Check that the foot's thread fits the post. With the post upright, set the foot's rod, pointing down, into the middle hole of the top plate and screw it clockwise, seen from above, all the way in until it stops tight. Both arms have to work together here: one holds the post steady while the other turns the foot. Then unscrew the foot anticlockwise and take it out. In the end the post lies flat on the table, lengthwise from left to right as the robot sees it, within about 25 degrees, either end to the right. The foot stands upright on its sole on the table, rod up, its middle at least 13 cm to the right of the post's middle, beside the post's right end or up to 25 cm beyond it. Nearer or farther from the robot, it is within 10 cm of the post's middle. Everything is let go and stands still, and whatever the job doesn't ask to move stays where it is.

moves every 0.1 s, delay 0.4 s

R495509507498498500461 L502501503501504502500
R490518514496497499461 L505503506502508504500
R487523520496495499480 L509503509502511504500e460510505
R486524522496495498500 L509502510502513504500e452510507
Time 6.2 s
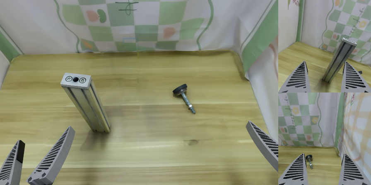C560 R578596287494533594600496508119e563561125 L452605284495535594596475514119e468559121

R489518518497496498500 L508502508502511505500
R489518519496496499500 L509503508502511504500
R487523521495495499500 L508502509503512505500
R486522522496495498500 L509502510503512504500
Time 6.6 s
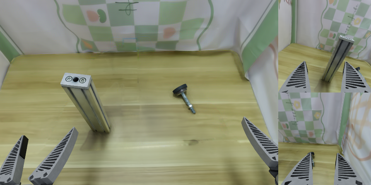C560 R574604293489538592599496513078e566571131 L453606286504533594598480503119e460561122

R487522522495494498500 L508502510503512504500
R487525522494493498500 L508502510503512505500e468506516
R487522522495494498500 L508501509503511505500e469505515
R486521522494493498500 L509501509503512505500
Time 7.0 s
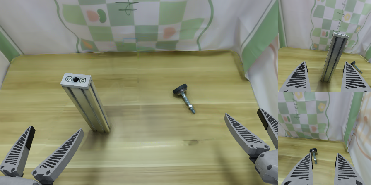C560 R569613300484544588598496519079e571583143 L456608289517532593598487486119e447565125

R486523522493492498500 L509502510503513505500
R487520521494493499500 L507502509503512505500
R486520521493492498500 L505501508502510505500
R486521520492492498500 L504501507502508504500
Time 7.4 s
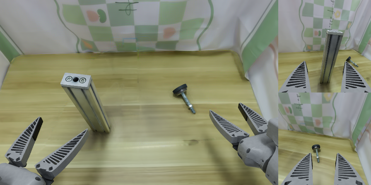C560 R564622307479551584596495527079e575591155 L458610292529531591596493472119e437567130

R490517519493493498500 L504501506502507503500
R494509513496496499500 L502500505501505502500
R495508510497496499500 L500500504501503502500
R492510508496496499500 L501500502501502502500
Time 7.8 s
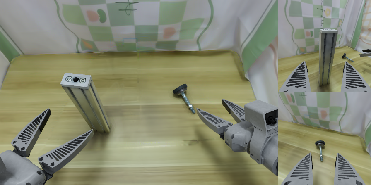C560 R559632314472560575593496538079e581598172 L461611295541530586590500457119e427569137

R494509508496496499500 L501500502501502501500
R495506507497497500500 L501500502
R497506506498498500500 L501500501501502501500
R496505503
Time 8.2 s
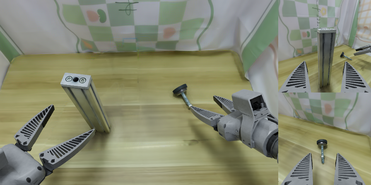C560 R555638320468567568589497545079e586600186 L462611297547531583587503450119e423570141

R496504503498498500500
R496504503e509498510
R497504504498498500500
R499505504
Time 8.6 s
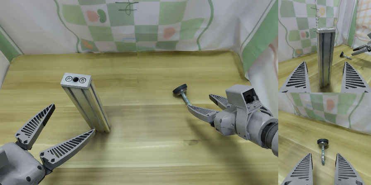C560 R554640323467569564588498548079e588601193 L462611297548530582585505448119e422570142

R499503503499499499500
R498501500
hold
hold
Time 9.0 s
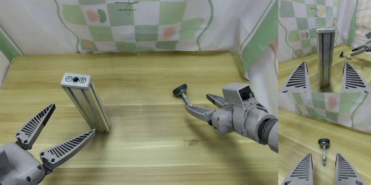C560 R553642324465571562587499550079e590600196 L462611297548530582585505448119e422570142

hold
hold
hold
R495511506499499500460 L506504509499500500473
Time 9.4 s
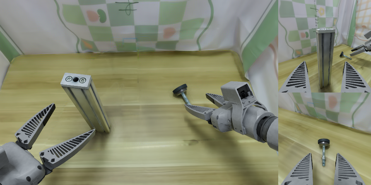C560 R553642325465571561586498551079e590600198 L462611297548530582585505448119e421571143

R492519512498499500460 L511507516499500500473
R495513512499500499475 L507505513500500500490
R497509512 L505504511
R497511512500501499500 L505505512
R498511511 L505504511
R499507510500500499500 L504505509
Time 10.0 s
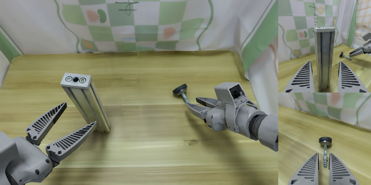C560 R550647326464573559585500552034e589600200 L465613301549531582585505447089e420573146

R500506508 L503504507
R501504507 L501503505
R501503505500501500500 L501503504
R500503505 L501503503
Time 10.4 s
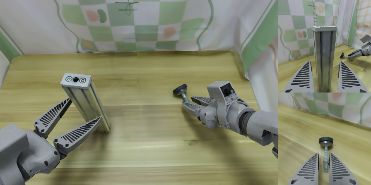C560 R548652329465574558585500552034e588600203 L468614305549530582585505447090e420576150

R500504505500500499500e503499507 L501503503
R500504506e504498507 L501504504
R501503506 L501504504
R500502504 L500502503
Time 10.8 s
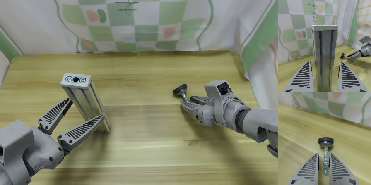C560 R547654331465574557585500552034e587600204 L469615307549530582585505447090e419577152

R500500502 L499502501
L499502500
hold
hold
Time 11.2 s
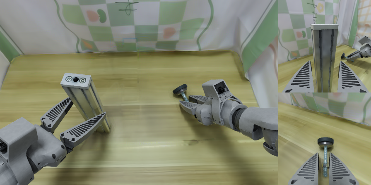C560 R547655332466574557585499552034e588600206 L470616308549530582585505447090e419578154

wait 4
R500500500499500500466 L500500500500500500460
R500500500499500500466 L500500500500500500460
R500501500499500500487 L500500500500500500460
R500501499500500500491 L501500500500500500460
R500501499500500500491 L501500500500500500460
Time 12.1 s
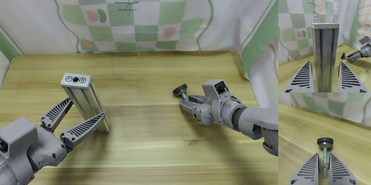C560 R547655333466574557585499552034e588600206 L470616308549530582585505447090e419578154

R500501499500500500491 L500500500500500500460
R497487498504500502491
R494472498509500505491
R490464498512500507491
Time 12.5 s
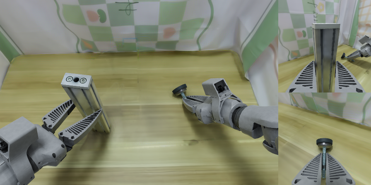C560 R547655333466574557585499552010e587600207 L469616308549530582585505448065e419578154

R488465495512499507491 L500501500
R488468495510499506491
R486469494510498507491
R483467494510497508491 L500501500
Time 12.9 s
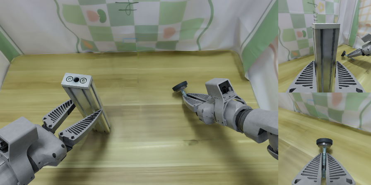C560 R545648333463568563585499552010e588600201 L470616308549530582585505448065e419578154

R482468493510496508491
R481468494510496508491
R480468493510496508491
R480468493510495508491
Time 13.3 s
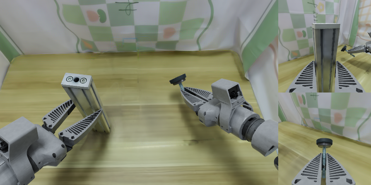C560 R540635331455554571584499554010e588600190 L470616308549530582585505448065e419578154

R480468493510495508491
R481468493510496508491
R481469493510496508491
R480469493510495508491
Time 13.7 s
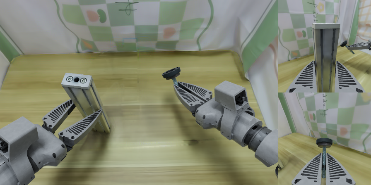C560 R532623329445538574581501559010e588600183 L470616308549530582585505448065e419578154

R479470493510495508491
R479469493510496508491
R479469493509496508491
R480468493509495508491
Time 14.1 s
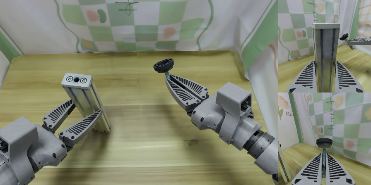C560 R524610326437521574576501565010e587599178 L470616308549530582585505448065e419578154

R480467493510495508491
R489479497507497505491
R489479497507498505491
R484471495509496507491
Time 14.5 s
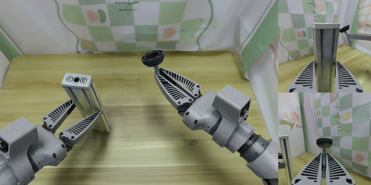C560 R515599323430504572572501570010e584599176 L470616308549530582585505448065e419578154

R480466494510495508491
R490478498506498505491
R488479497506497505491
R481473494508494507491
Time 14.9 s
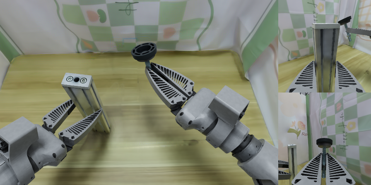C560 R508590321427491567568500574010e581600177 L470616308549530582585505448065e419578154

R480470494509494507491
R478473494508492507491
R474475492507490508491
R479479494505492506491
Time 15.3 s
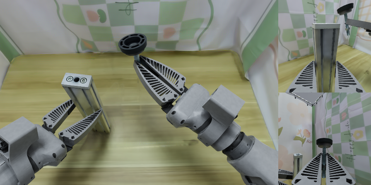C560 R501581318424479561563498578010e578600180 L470616308549530582585505448065e419578154

R478481493504490506491
R473483491504487506491
R479486495504490504491
R483489496504490504491
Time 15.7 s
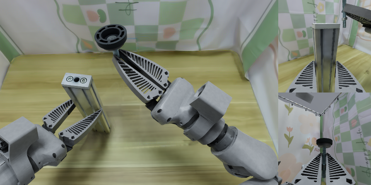C560 R491572315420466549553497585010e574602188 L470616308549530582585505448065e419578154

R482492495503488504491
R483493497502490503491
R490493499502494502491
R493496498501494502491
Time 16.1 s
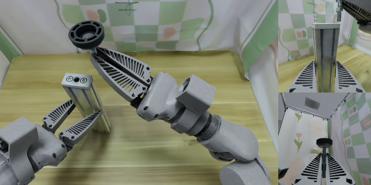C560 R482568311416459534539497592010e570602197 L470616308549530582585505448065e419578154

R493498498501493502491
R492498498501494501491
R494497499501496501491
R495498499501496501491
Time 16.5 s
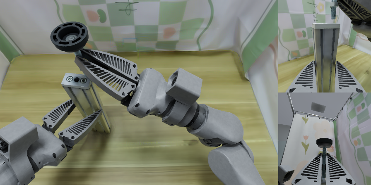C560 R476566309413455522527496596010e568601205 L470616308549530582585505448065e419578154

R497498500501497501491
R497497500501497501491
R496498498501496501491
R496498499501496501491e505497513
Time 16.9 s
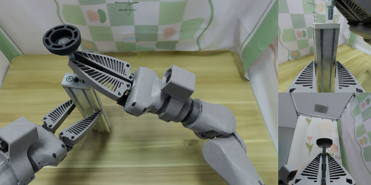C560 R473567308413454516520496598010e566600210 L470616308549530582585505448065e419578154

R498497500e507499509
R502499503
R502498502
R501498502
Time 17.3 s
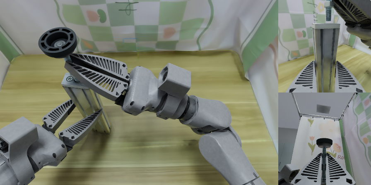C560 R470567307412453510513496599010e565599214 L470616308549530582585505448065e419578154

R501498501
R501498501
hold
hold
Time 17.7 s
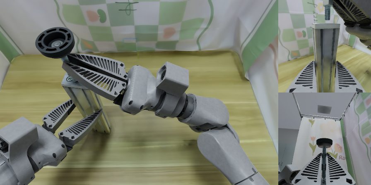C560 R470567307412453509512495599010e566599216 L470616308549530582585505448065e419578154

hold
R499502501
R498504501
R498504500
R498503499
R499504499
R499505499e507500503
R499506499e509500504
R502505502
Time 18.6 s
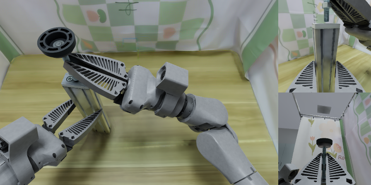C560 R470568308412453509513495599010e566598217 L470616308549530582585505448065e419578154

R500507502
R499508500
R499506499
R499502499500507500491
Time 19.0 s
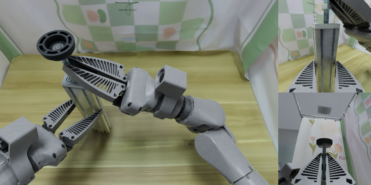C560 R470569307413452508512495599010e567598218 L470616308549530582585505448065e419578154

R499502499500514500491e508508469
R500503497500517500491e506508462
R500505496500517500491
R500505497499516500491
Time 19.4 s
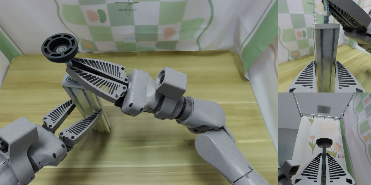C560 R470571308412452509513495599010e568598218 L470616308549530582585505448065e419578154

R500503497499516500491
R500503497499516500491
R500503497499517501491
R500502498499517501491
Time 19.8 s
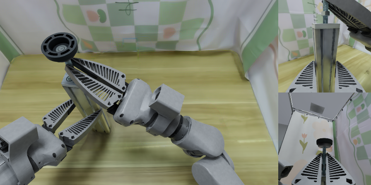C560 R470571308418452530537495593010e569601203 L469616309549530582585505448065e419578154

R500503498499516501491
R499503498499509500515
R499502498499503500515
R498501498500492498512
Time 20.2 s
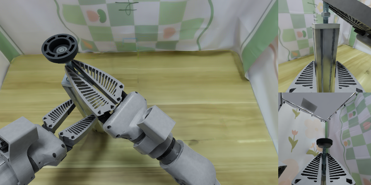C560 R470572308427452549558495581010e564601190 L469616309549530582585505448065e419578154

R496501499499484497500
R498500502499481496500
R498500502500481495500
R498500502500481495500
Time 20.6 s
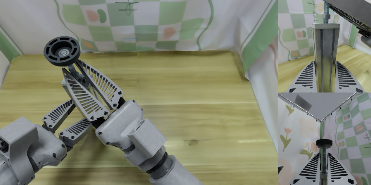C560 R470572307432452556565496576022e561600185 L470616309549530582585505448065e419578154

R498500503500480495500
R499501503499481495500
R500500504499481496500
R499500504499481496500
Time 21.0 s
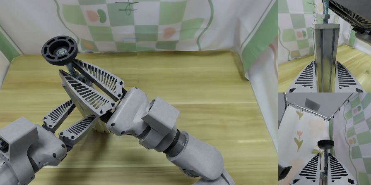C560 R469571306418456536543495590023e569602197 L470616309549530582585505448065e419578154

R499499505500481496500
R499499503500489497500
R499498504500497499500
hold
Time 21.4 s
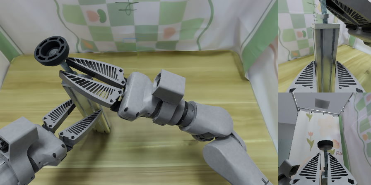C560 R468571306409460512515496599023e574600213 L470616309549530582585505448065e419578154

hold
R499501499
R499501499
hold
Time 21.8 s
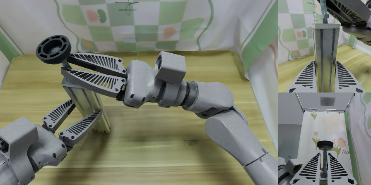C560 R468571308407463500502495600023e574596225 L470616309549530582585505448065e419578154

hold
R499501499500500499477
R499501500500500499477
R500501500500508500491
R500502501500516500491
R501503499500519500490
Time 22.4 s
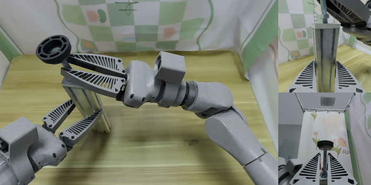C560 R468571308407463500502496600017e573597224 L470616309549530582585505448065e419578154

R502504498500519500490
R502504498500519500491
R502504499499519500491
R502502499499519500491
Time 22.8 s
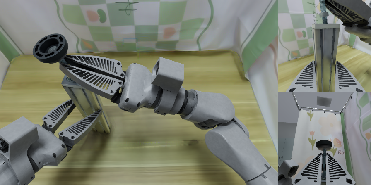C560 R467570308408462513516495599010e575599216 L470616309549530582585505448065e419578154

R502502499499519500491
R502502499499519500491
R502502499499519501491
R502502499499519501491
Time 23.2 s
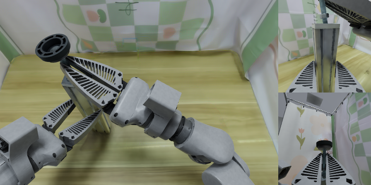C560 R468571309415463537542495590010e574602198 L470616309549530582585505448065e419578154

R502502499499519501491
R502502499499511500515
R501503499499503500515
R500502499500492500512
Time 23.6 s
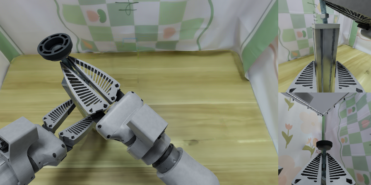C560 R468571309429463559565495575010e568601184 L470616309549530582585505448065e419578154

R500500498500484500500
R502500501501481499500
R501499501502480498500
R501500502502481498500
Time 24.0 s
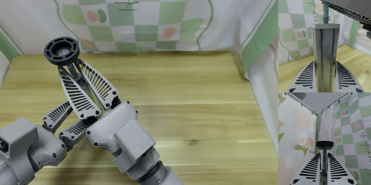C560 R469571309437463568575496567022e563599177 L470616309549530582585505448065e419578154

R502500503501481499500
R502499503501481499500
R502499504501481499500
R502498504501481499500
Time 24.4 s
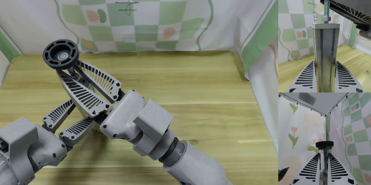C560 R468571307420462546551497586023e572602190 L470616309549530582585505448065e419578154

R502498504501481499500
R501498504501481499500
R500497504501480499500
R500495505501489500500
